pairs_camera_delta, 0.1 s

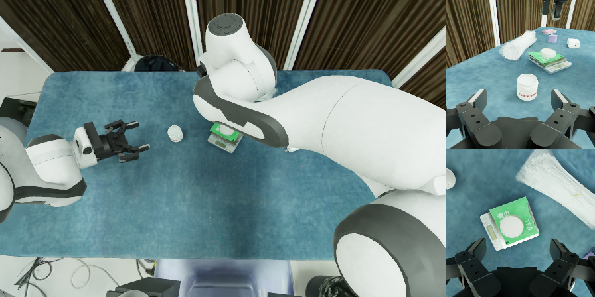R 18 -132 797, 4 34 94, 78 -61 18, 85. L -270 -45 840, 82 -32 48, 51 80 -33, 85. Camera 847, -2 -38 -93

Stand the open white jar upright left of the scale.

R: position x=-3 y=+6 z=-5 rotation rx=-2.4 ry=-0.7 rz=+0.9 grip=+1 | L: position x=+2 y=+5 z=-9 rotation rx=-0.9 ry=+0.6 rz=+0.5 grip=+1
